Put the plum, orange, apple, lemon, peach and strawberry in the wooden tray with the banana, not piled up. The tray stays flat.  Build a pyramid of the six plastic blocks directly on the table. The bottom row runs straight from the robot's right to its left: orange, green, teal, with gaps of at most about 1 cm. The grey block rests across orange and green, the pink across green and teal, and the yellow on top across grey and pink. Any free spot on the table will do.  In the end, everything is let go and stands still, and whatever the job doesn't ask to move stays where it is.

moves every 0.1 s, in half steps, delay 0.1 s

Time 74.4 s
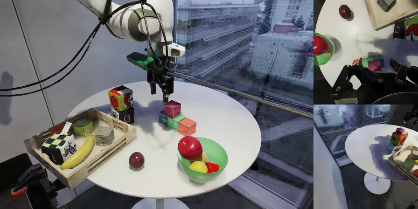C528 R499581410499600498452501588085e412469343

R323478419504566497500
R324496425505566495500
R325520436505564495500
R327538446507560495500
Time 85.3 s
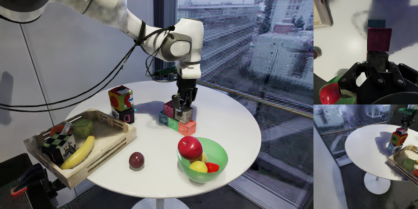C528 R527599413499600499570502571046e431493356

R496504500
R494502497
R494502497
R494500499
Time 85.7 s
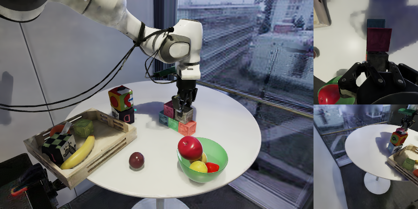C528 R528600413500600500570500571046e430492356

R494502499
R494502499
R494502499
R494502499
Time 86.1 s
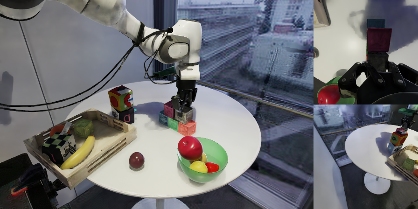C528 R527600413501600500570499571046e430491355

R496502500
R496502500498500502539
R496502500498500502539
R496502498498500502539
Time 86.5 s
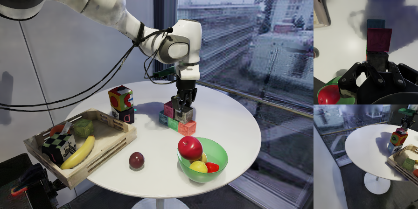C528 R527600413501600501570499571050e430491355

R500498498498500502531
R507492495498500500523
R509490495498500500514
R508490497498500500506
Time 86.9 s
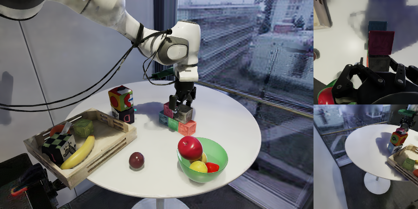C528 R526601413500600500570500572083e430491355

R508490497
R508490497
R508494497
R506498499
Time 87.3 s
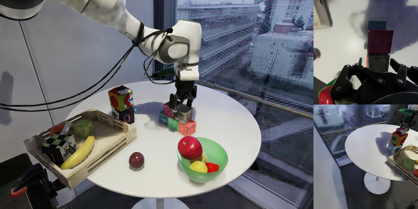C528 R526600413499600500570500571085e430491355

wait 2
R502504500
R498488500
R496474500500498500500
R476444497500486500500
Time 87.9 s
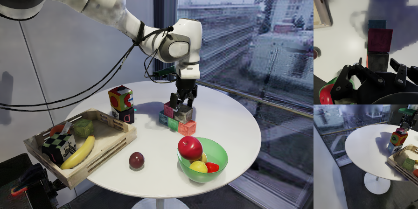C528 R527599413500600499570501572085e430491355

R455418492500474500500
R415400489502456500500
R375398484502442500500
R343412482502432502500
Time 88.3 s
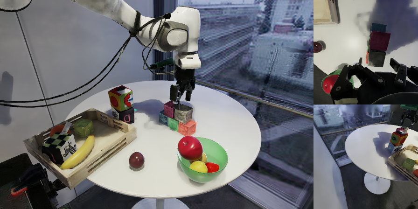C528 R524589413501600499559501581085e426485353

R323428480501424504500
R319446479504418502500
R321462478504414500500
R327474478506412499500
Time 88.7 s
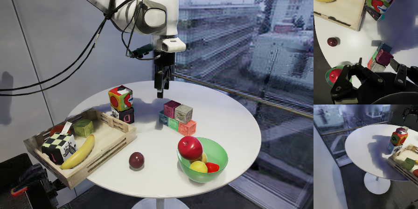C528 R503577412499600497525503597085e414471345

R331484479506410499500
R333492481506410499500
R337498482508408497500
R339506484508408497500
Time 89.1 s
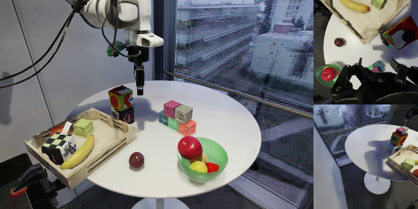C528 R480574411498600497480503598085e403462335

R341512482508410497500
R343522482508412497500
R345530485509414495500
R347542485509416495500
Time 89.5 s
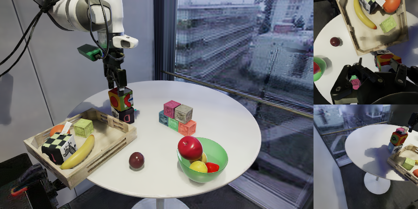C528 R458576411497600497439501579085e394457327

R347552485509420495500
R361562485508430497500
R375566484508440497500
R401566486508454497500
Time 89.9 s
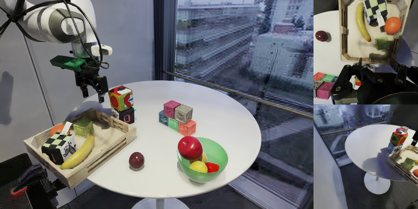C528 R436584410498600496413500549085e389455323

R423564488508466497500
R449550492508480497500
R466542496508490497500
R482528500508496497500
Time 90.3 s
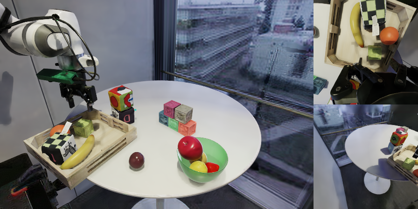C528 R425593408499600496406500534085e387455324

R490518503508498497500
R493510505508498497500
R495506505506498497500
R493506505506498499500
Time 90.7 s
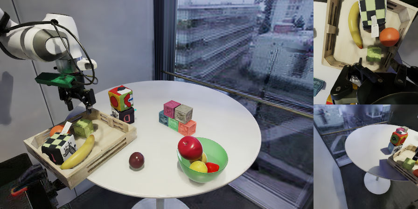C528 R424595407499600497406500533085e387455324

R493506505506498499500
R494506503506498499500
R494504501
R496502500
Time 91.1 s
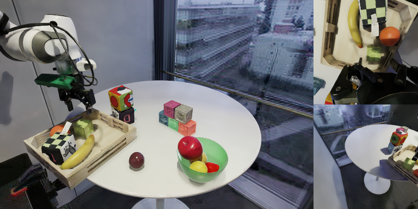C528 R423596408500600499405500533085e387455324

hold
hold
R500496502
R500496502
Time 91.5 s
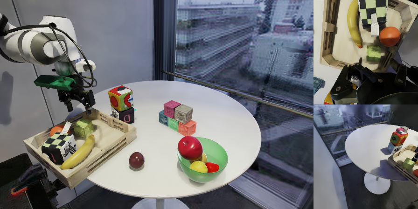C528 R423596408500600500405500532085e387455324

R500496500
R500496500
R500496500
hold
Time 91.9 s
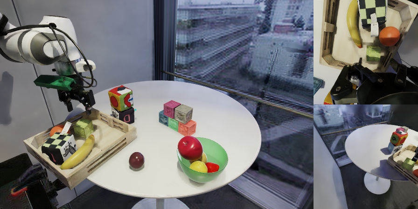C528 R423596408500600500405500532085e387455324

hold
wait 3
R500518498
R500534498
R500562500
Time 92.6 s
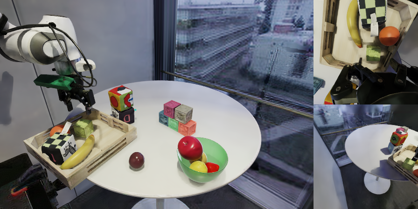C528 R423596408500600500405500532085e387456325

R502586502
R501592504
R501590506
R503570506
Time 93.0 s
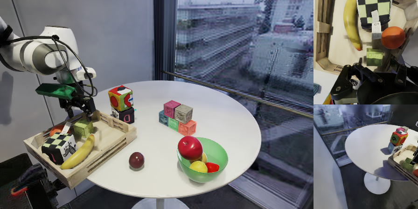C528 R423605407500600500405500533085e390457330

R503554508
R505534511
R504520513
R506512513
